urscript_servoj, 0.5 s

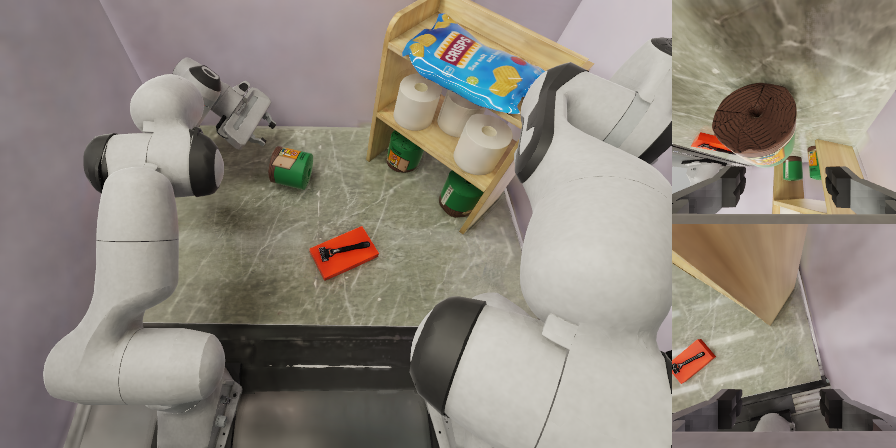R joints -52 -43 25 -147 18 106 21, 324 -428 395, 0 1 -100, -24 -97 -1, 60. L joints 0 58 7 -65 -55 90 -4, 696 199 143, -26 -77 -58, 95 -32 0, 60. Camera -102 18 952, 51 -3 -86, -1 -100 3
servoj([-0.8989, -0.7468, 0.4413, -2.5586, 0.3144, 1.8493, 0.3707]) # right
rq_move(58) # right
servoj([-0.0072, 1.0097, 0.1292, -1.1396, -0.9551, 1.5771, -0.0668]) # left
rq_move(57) # left

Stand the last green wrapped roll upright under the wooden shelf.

rq_move(59) # right
servoj([-0.0062, 1.0105, 0.1279, -1.1284, -0.9494, 1.5723, -0.0768]) # left
